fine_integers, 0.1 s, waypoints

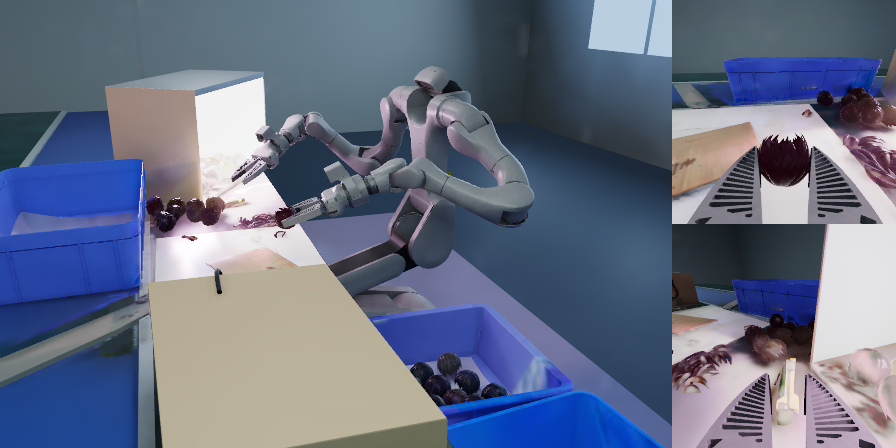R 573 -276 80, 77 50 -39, 55 -84 0, 45. L 534 179 84, 92 -19 -34, -20 -98 0, 67. Camera 954 1751 657, -32 -88 -34, -94 34 0
57306,-27638,8045,-22895,-6806,-15107,4525,53359,17918,8426,24701,-2491,17334,6668

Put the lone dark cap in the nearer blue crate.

56587,-28016,7363,-23025,-6602,-15186,6244,53462,17965,8490,24844,-2507,17357,2582
